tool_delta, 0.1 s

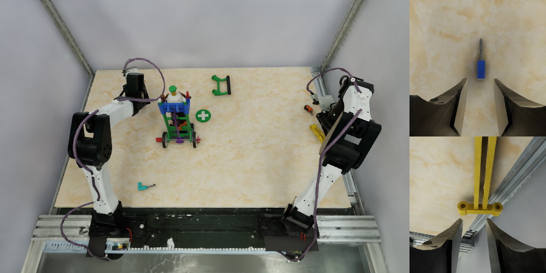R 460 864 473, -1 100 0, 92 1 38, 31. L -324 876 694, -25 59 76, 95 1 31, 36. Camera 946, -3 87 49, 100 4 0

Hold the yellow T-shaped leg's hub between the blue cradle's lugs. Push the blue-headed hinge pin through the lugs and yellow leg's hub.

R491505504500497505500
